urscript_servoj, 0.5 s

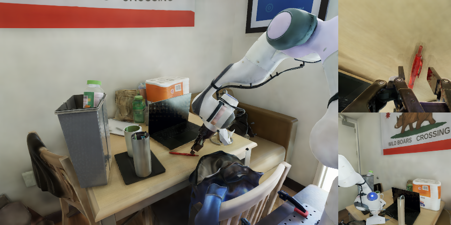R joints -35 42 29 -118 41 171 -101, 634 -45 33, 36 35 -86, -71 71 0, 39. Camera -58 507 586, 80 -48 -36, -52 -85 -3
servoj([-0.6075, 0.7330, 0.5018, -2.0618, 0.7088, 2.9803, -1.7708])
rq_move(143)

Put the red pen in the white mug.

servoj([-0.5734, 0.7625, 0.4754, -2.0319, 0.7044, 2.9807, -1.7502])
rq_move(145)
